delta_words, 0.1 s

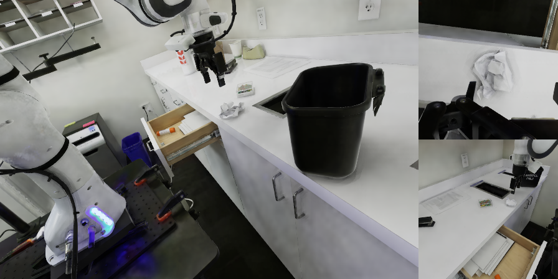R -44 213 685, -1 100 0, -53 -1 85, 89. Camera 337, -16 52 84, 96 29 0

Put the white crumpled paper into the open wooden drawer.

R right 8 up 2 cw 1 tipright 1
